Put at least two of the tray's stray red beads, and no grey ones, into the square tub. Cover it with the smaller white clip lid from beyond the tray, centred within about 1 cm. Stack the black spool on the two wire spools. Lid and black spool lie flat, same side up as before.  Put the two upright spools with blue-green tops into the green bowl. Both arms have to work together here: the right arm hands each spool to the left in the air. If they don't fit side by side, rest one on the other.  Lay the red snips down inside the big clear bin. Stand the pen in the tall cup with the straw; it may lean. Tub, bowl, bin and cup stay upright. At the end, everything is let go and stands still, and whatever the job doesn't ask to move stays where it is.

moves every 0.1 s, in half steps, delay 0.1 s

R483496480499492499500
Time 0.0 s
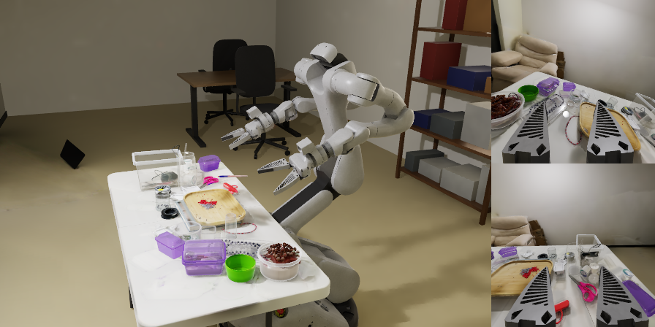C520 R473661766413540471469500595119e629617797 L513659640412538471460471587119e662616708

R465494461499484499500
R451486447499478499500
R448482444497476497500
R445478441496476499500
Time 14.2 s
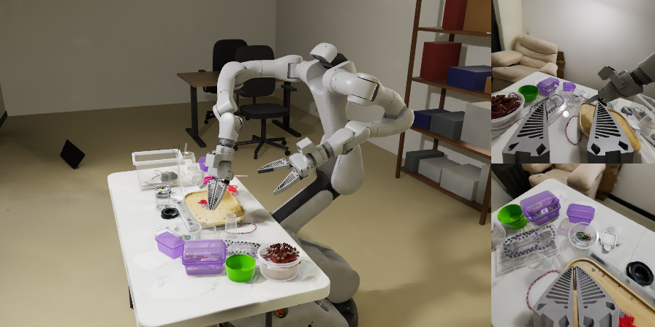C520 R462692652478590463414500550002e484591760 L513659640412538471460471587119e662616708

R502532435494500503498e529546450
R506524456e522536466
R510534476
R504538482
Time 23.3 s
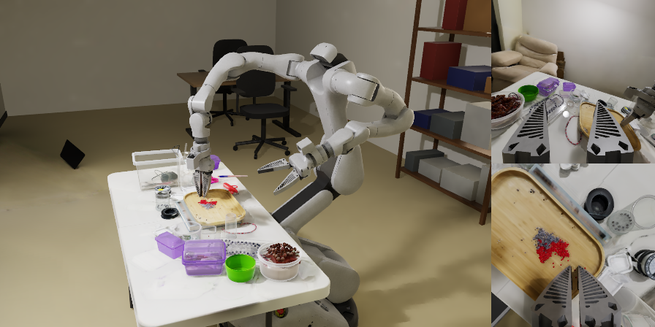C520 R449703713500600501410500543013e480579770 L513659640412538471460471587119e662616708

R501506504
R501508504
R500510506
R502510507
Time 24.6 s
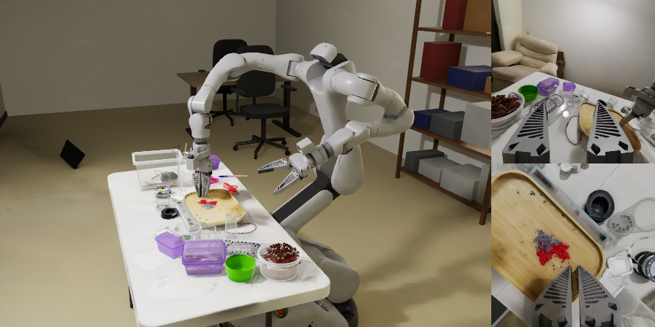C520 R449704712500600500410500543003e480579769 L513659640412538471460471587119e662616708

R499504504
R497502503
R497502503
R497490503
R497478503
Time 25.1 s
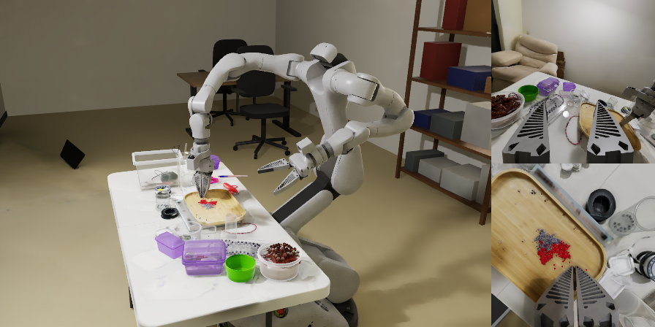C520 R449704712501600500410500543002e480578770 L513659640412538471460471587119e662616708

R497460503
R496446501
R494462500
R493484502
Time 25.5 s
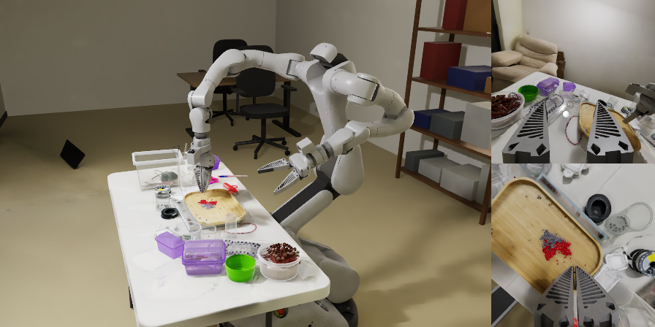C520 R449696713500600501410500543002e480575771 L513659640412538471460471587119e662616708

R496496501
R497496500
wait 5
R504490473493502504498
R509478445486502506498
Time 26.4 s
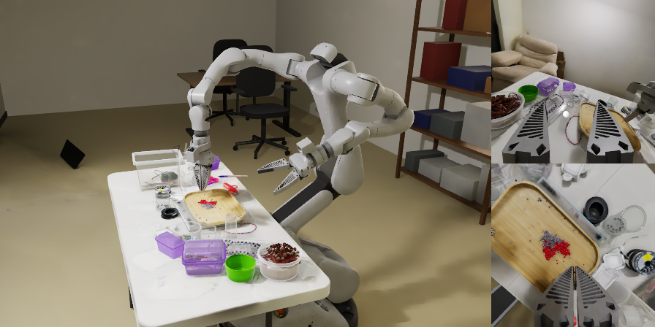C520 R450695711499600499410500544002e479573771 L513659640412538471460471587119e662616708

R509474436485502507498
R509486436486502509498
R510496429486502509498
R513500429486502506498
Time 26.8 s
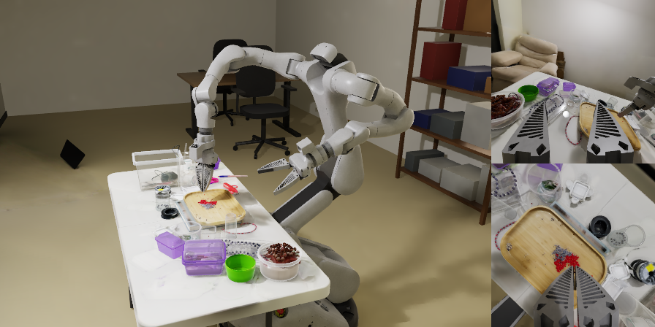C520 R451691698493599489411499546002e479572772 L513659640412538471460471587119e662616708

R516504429487502504498e501526490
R517504428489502506498e501530487
R520510433489502506498
R522508432487502504498
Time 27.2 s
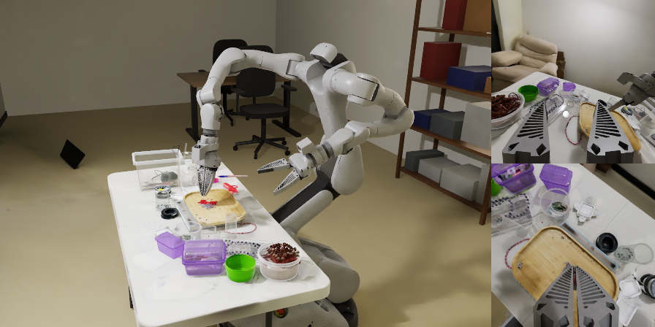C520 R453691684488597481412499547002e480575770 L513659640412538471460471587119e662616708

R522506426487502504498
R519504429489502506498
R519506429487502507498
R520506428486500506498e505536483
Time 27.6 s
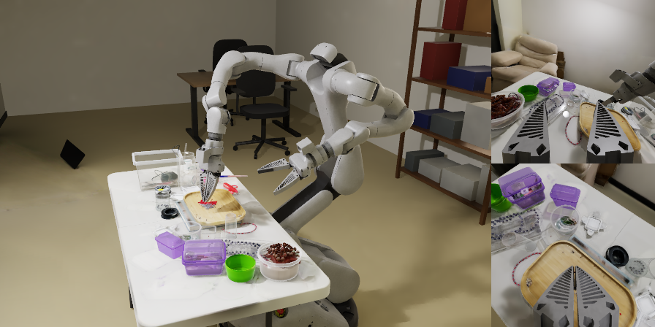C520 R456691670483595472413499549002e481579766 L513659640412538471460471587119e662616708

R522506426487500504498e507542479
R520510430489502506498
R519508426487502507498
R516504446490500504498
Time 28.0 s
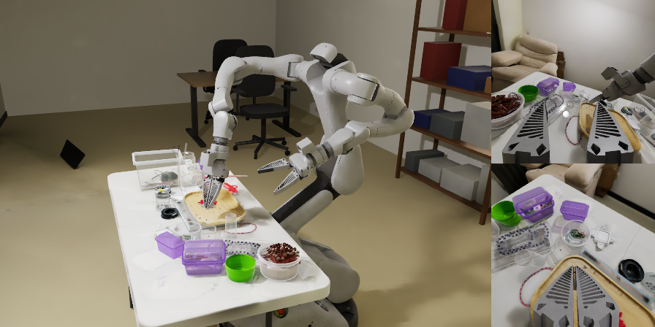C520 R459691655479591464413500550002e482585761 L513659640412538471460471587119e662616708

R509518450494500503498
R502528441494502503498
R510532435494500503498
R512522456e519538471
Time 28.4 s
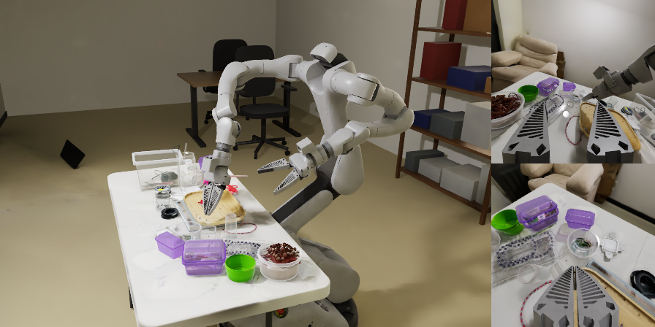C520 R459695645476589461414500551002e485590755 L513659640412538471460471587119e662616708

R508526472e517536480
R503540486
R504538487
R505530489
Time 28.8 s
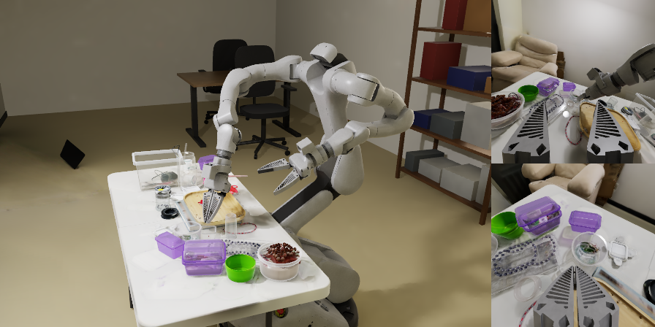C520 R459700640476589460414500551002e489596750 L513659640412538471460471587119e662616708

R504526490
R504522493
R506520494
R506518494
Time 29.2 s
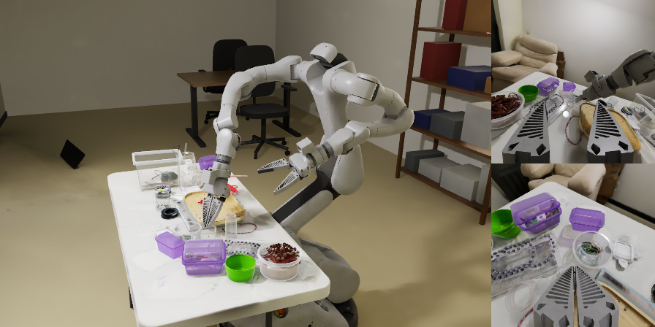C520 R458703638476589460414500551002e491598748 L513659640412538471460471587119e662616708

R504518496
R503516494
R504516496
R506512497
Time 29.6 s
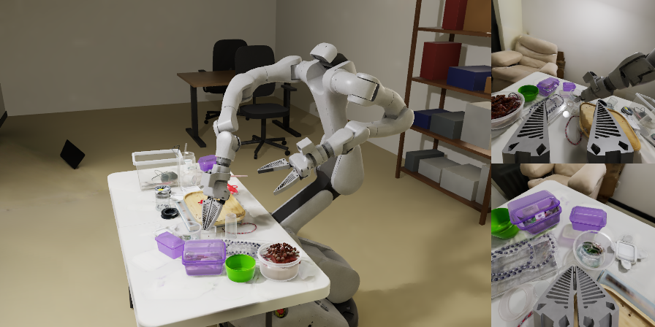C520 R458705637476589460414500551002e493600746 L513659640412538471460471587119e662616708

R506508500
R504506501
R504506501
R504506501
R504506501
R503504500
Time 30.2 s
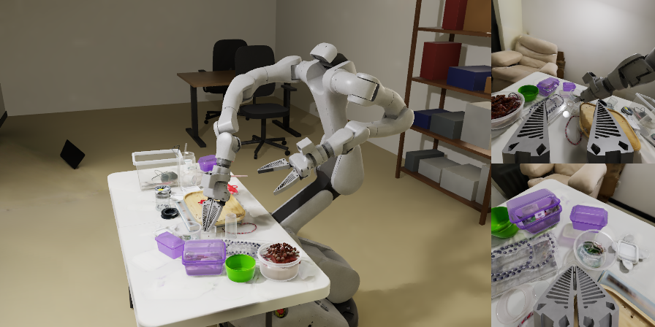C520 R458706637476589460414500551002e493600746 L513659640412538471460471587119e662616708

hold
hold
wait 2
R500500500499500499514
R500500500499500499508
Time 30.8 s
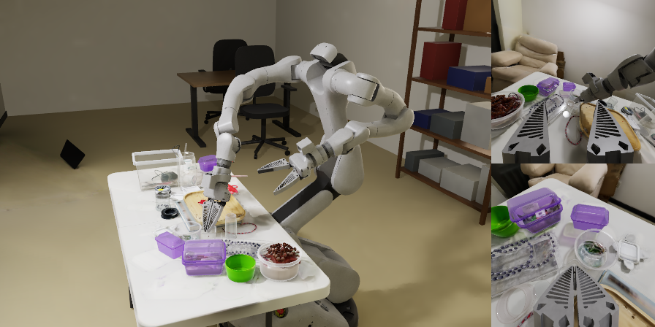C520 R459706637477589460414500550004e493600746 L513659640412538471460471587119e662616708

R499500501499502501506
hold
hold
hold
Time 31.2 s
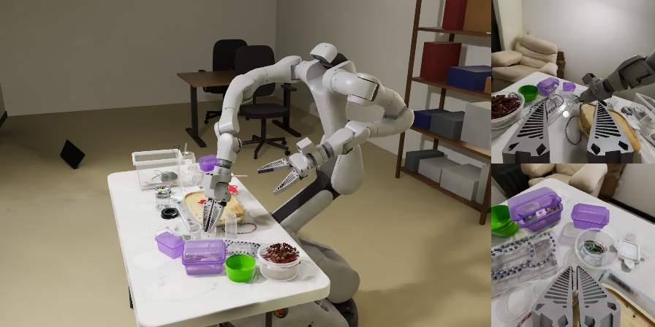C520 R459706637476589460414500551010e492600747 L513659640412538471460471587119e662616708

R501480501
R503462506
R505434527500498500500
R505416549503496500500
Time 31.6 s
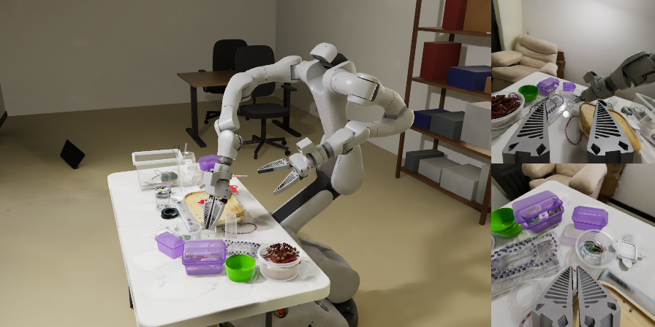C520 R461700639477589460414501550010e489597750 L513659640412538471460471587119e662616708

R498436565504496499505
R494460572504496501506e468478567
R497476575506496500500e476492568
R500486578504496499506
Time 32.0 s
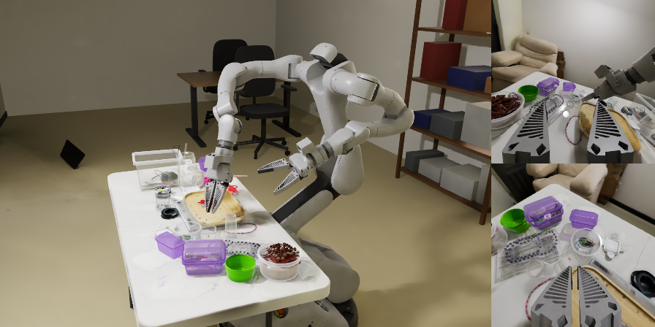C520 R462690652479590462412500547014e483589762 L513659640412538471460471587119e662616708

R498490579506496500505
R495484576506496500500
R495484574506496500500
R497484572506496500500
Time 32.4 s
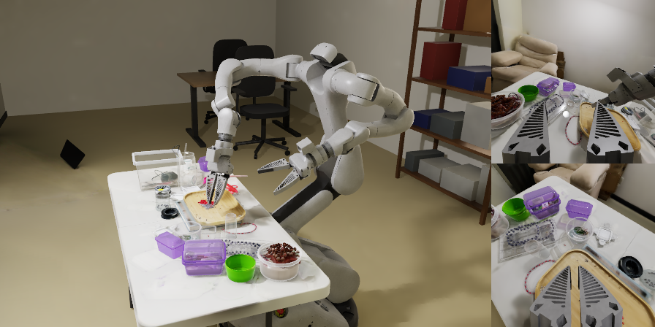C520 R463689667482592464410500545018e480587775 L513659640412538471460471587119e662616708

R498486574506494500508e495494562
R498486576503494500508e498498565
R501488576504496499505
R501490576506496497507
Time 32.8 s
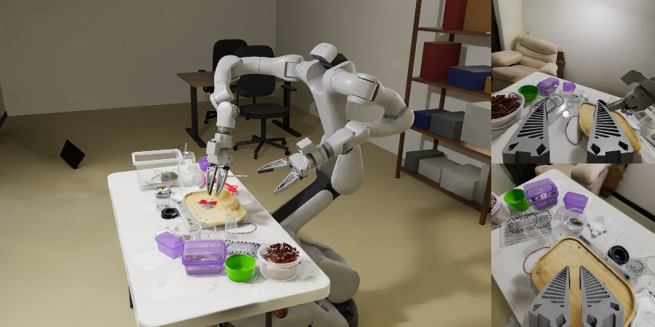C520 R463686682484593466409499541025e479584787 L513659640412538471460471587119e662616708

R497484575506494500506
R495486576504494501500
R497484575503494500506e511498561
R495486576504496499506e514502558
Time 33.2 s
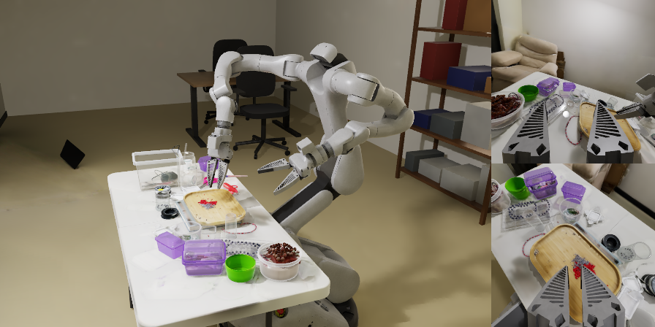C520 R463684696486594469407498537031e480582798 L513659640412538471460471587119e662616708

R497488575507496498500
R497488575506496500506
R491484572503494500505
R491486575504494499500
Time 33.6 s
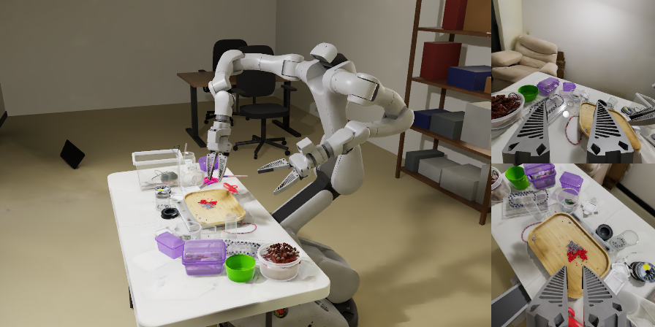C520 R462682711488595471406498533038e484581809 L513659640412538471460471587119e662616708

R490486577507496498506
R488486575506496500506
R487486574506496500500e526500548
R488488575504496499506
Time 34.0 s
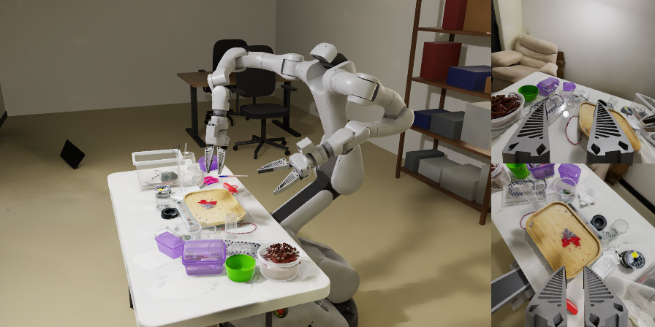C520 R460679726490596475405498530042e488580818 L513659640412538471460471587119e662616708

R487488574504494499506
R488488575504496499500
R484484571504496499506
R483484570504496499505
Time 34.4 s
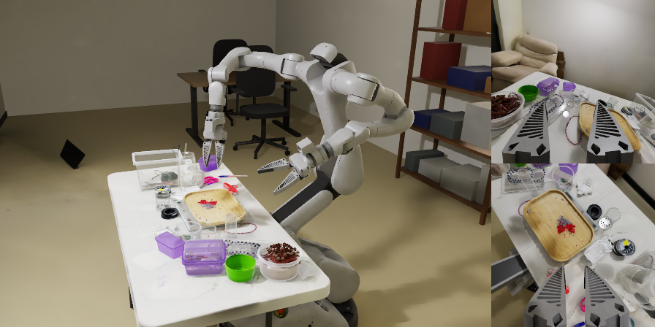C520 R457677740492597477403498526049e493580826 L513659640412538471460471587119e662616708

R484486571504496499500
R484490571506496500506
R483492570506496500506e532486533
R481492568503494500500e533486532
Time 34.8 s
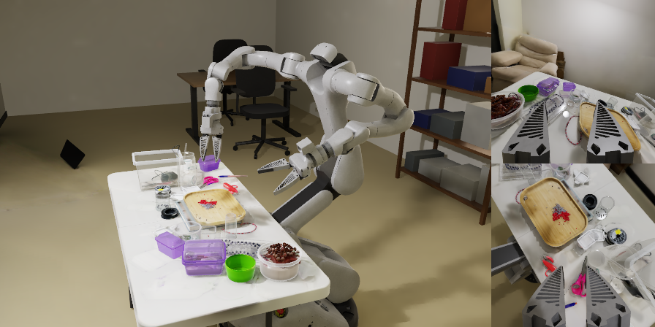C520 R455677756495598483403499523055e499579833 L513659640412538471460471587119e662616708

R468484556500494503505
R468490553501496501500
R470504557503496500507
R468510558503494500506
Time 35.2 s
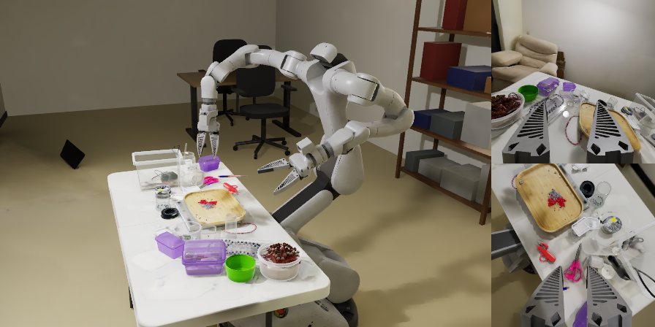C520 R449677769496599485402499519061e504579837 L513659640412538471460471587119e662616708

R468512556503494500500
R467518551503494500506
R467526551503494500505
R467530551504494499500
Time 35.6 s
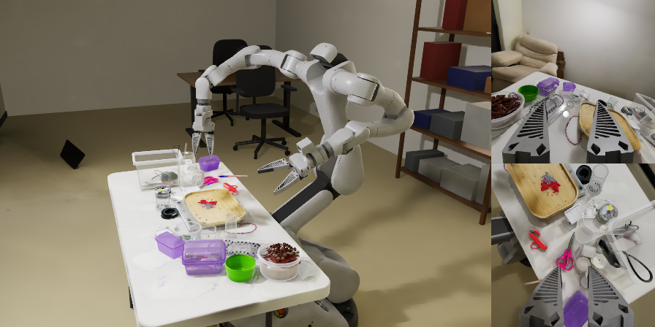C520 R442681781497599488401499515067e507580839 L513659640412538471460471587119e662616708

R468534550503496497506
R467538546504494499506
R471538541504494499500
R482526524
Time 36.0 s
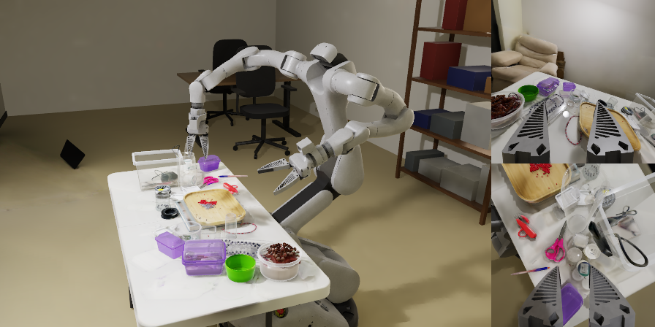C520 R435688791498599490401500512071e506581838 L513659640412538471460471587119e662616708

R483524512
R482528505
R483528500500496500500
R484522499e481492485
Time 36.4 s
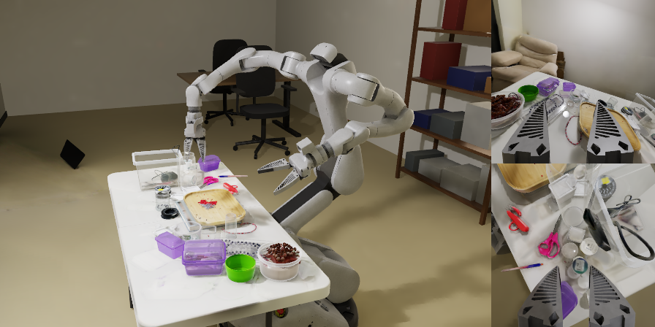C520 R432693794499600491401500511072e504582836 L513659640412538471460471587119e662616708

R487516496e484490488
R479504493
R484504493
R490508496501498501500
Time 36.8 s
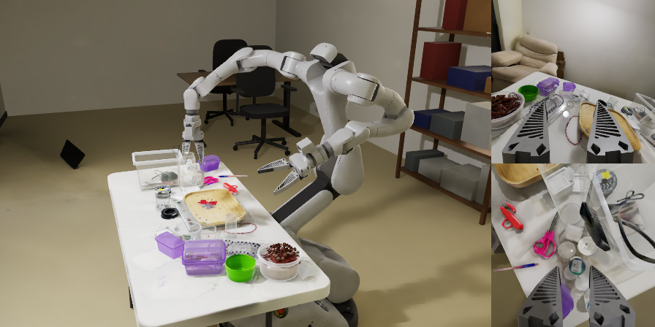C520 R430696794500600491401500510072e501581835 L513659640412538471460471587119e662616708

R491508494
R491508494
R491508494
R496504493
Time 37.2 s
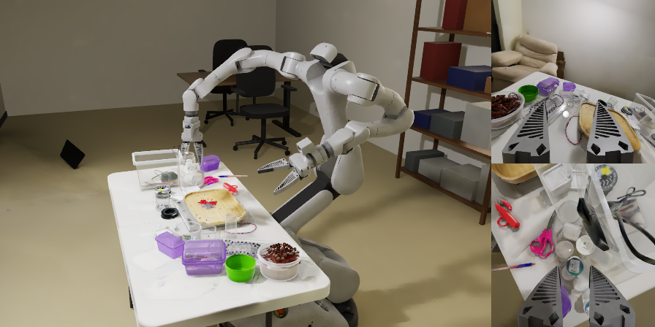C520 R429698795499600492400500510072e500582833 L513659640412538471460471587119e662616708

R497500492
R498500493
R498500493
R498500493
R498498493
R498498493
R499500496
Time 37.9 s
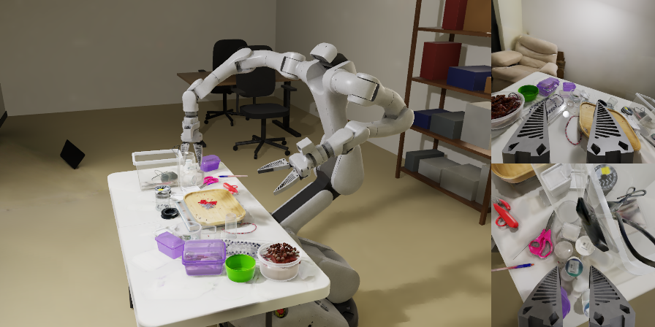C520 R429698794499600492400500510072e500582833 L513659640412538471460471587119e662616708

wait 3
R500504500
R500510500
R500512500
R500512500
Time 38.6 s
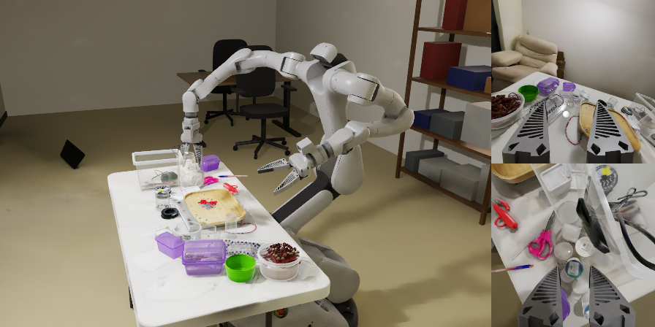C520 R429699794499600492400500509072e500582833 L513659640412538471460471587119e662616708

R500512500
R500514500
R500514500
R501514501
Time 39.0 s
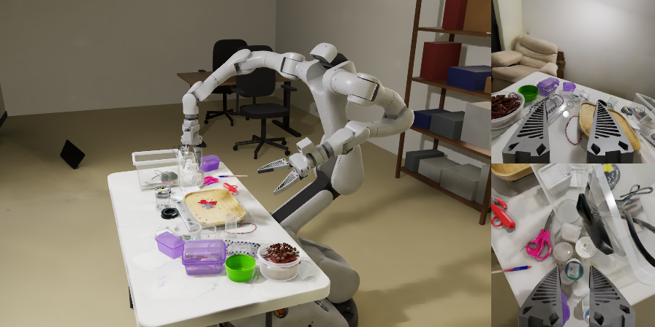C520 R429702794499600492400500509072e499583832 L513659640412538471460471587119e662616708

R501512501
R500510500
R500510500
R500510500
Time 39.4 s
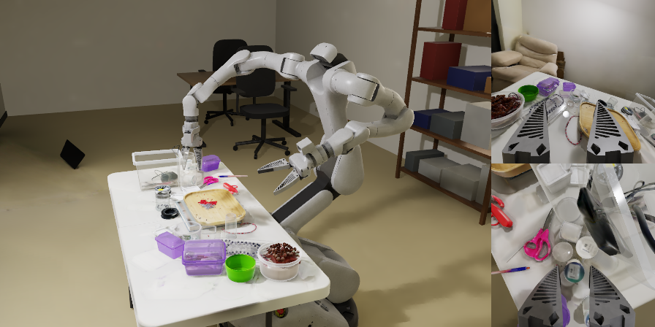C520 R429704793499600492400500509072e499584832 L513659640412538471460471587119e662616708

R500506500
hold
hold
hold
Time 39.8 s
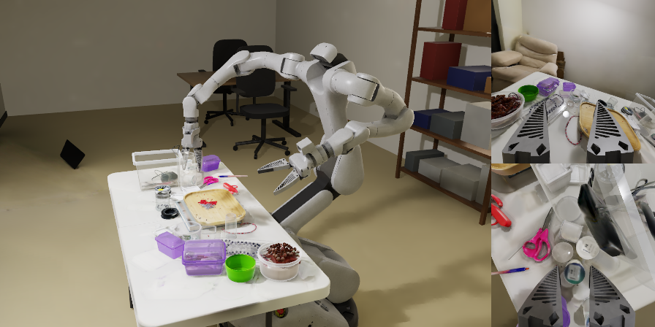C520 R429705793499600492400500509072e499584832 L513659640412538471460471587119e662616708

R499500501500500500495
R499500501500500500495
R501500501500500500490
R501500501500500500490
R500500500500500500490
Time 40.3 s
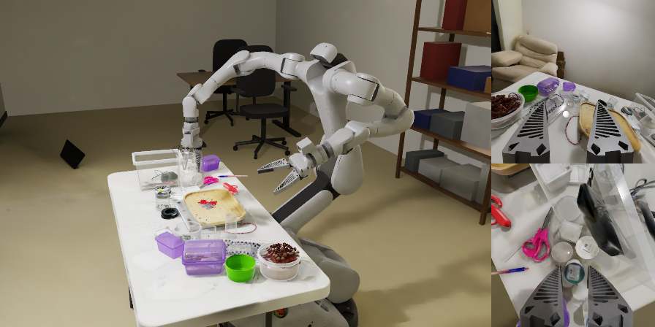C520 R429705793499600492400500509058e499584832 L513659640412538471460471587119e662616708

R500500503500500500490
R501500501500500500490
R500500500500500500490
R500500500500500500495
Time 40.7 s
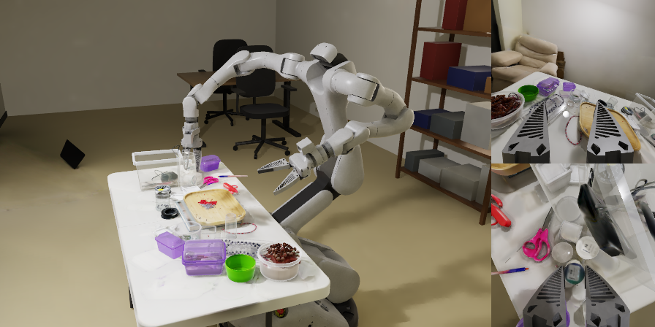C520 R429705793499600492400500509049e499584832 L513659640412538471460471587119e662616708

R500500500500500500495
R500470500500500500495 L486506523496510499495
R500440500500500500505 L472510546493520496495
R497428503 L465512556491524494500e517520422
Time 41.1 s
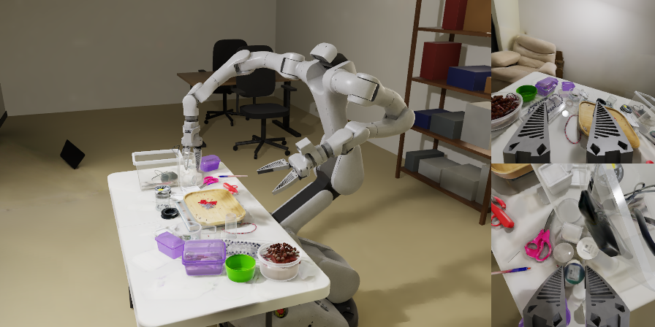C520 R429700793499600491400500509049e500583833 L511660644411538476464474590114e663617704

R515434496 L472510546493518496495e514514425
R535442487500504500500 L479508539494516497495
R544444484 L482506533496514499500
R549456481 L482508530494512497500
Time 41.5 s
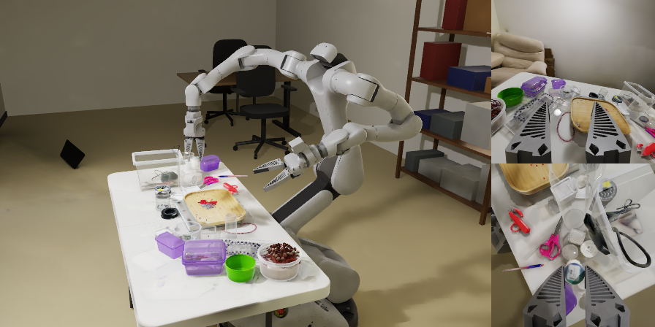C520 R435688791500600492401501510049e504579837 L506661652409539484474479594108e665620694

R558468475500504500500 L483508529494512497500
R559476476 L485506524496510499500
R552480464500504503500 L483508526496510499495
R546482450500504503500 L483508529494512497495
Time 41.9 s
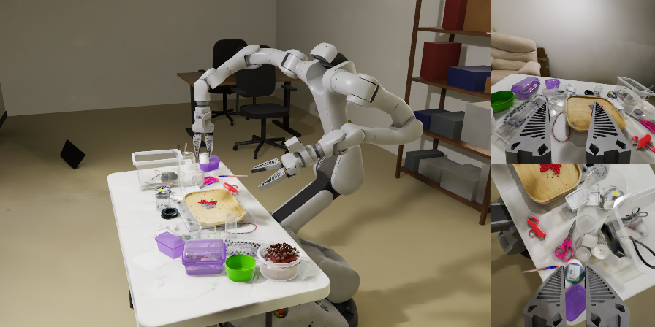C520 R447683785499600492401500512049e508578840 L503662657409540489481482596106e663623688

R546484447500504500500 L483508529496512496495e491518461
R535492444 L483506529497512497500
R527500437501502499500 L482504527496512499500
R523504436503502500500 L482504527496512499495
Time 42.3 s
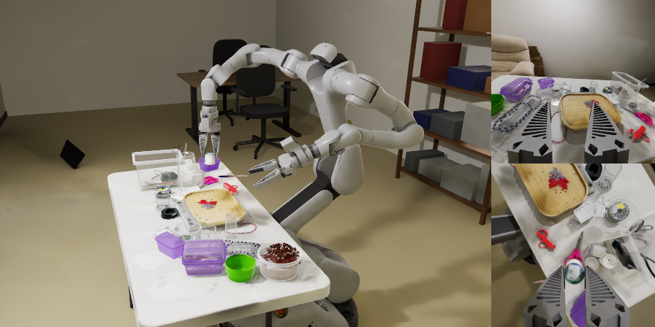C520 R453680772498600490401500515049e504577837 L500664662409542495488485598101e661627682

R522506437504502499500 L485506527494512497495
R520508436503502497500e451480450 L485506527494512497500
R517510436e453482448 L485506527494512497500
R509502431501502501500 L483506526496512499496
